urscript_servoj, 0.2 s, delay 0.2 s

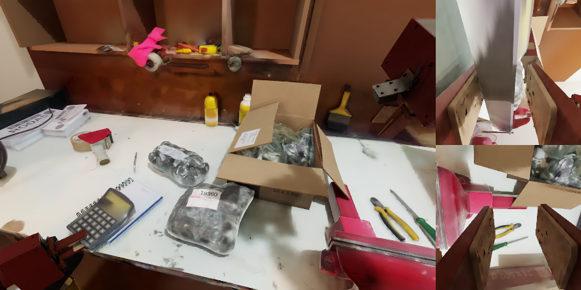R joints 83 96 -61 -69 -15 -74 126, 492 -293 374, 35 -2 -94, 93 -8 35, 27. L joints -83 -24 126 -113 -27 -34 -99, 499 351 28, 64 -77 0, -1 -1 100, 27. Base. Camera 170 -2 535, 84 0 -54, 0 -100 1
servoj([1.4402, 1.6818, -1.0602, -1.2099, -0.2670, -1.2961, 2.1929]) # right
rq_move(161) # right
servoj([-1.4534, -0.4130, 2.1940, -1.9799, -0.4707, -0.5883, -1.7290]) # left
rq_move(162) # left
set_base([0.000, 0.000, 0.0000])

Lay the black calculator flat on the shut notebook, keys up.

rq_move(166) # right
servoj([-1.4054, -0.4061, 2.1574, -1.9981, -0.4880, -0.5960, -1.7117]) # left
rq_move(132) # left
set_base([0.000, 0.000, -0.0007])
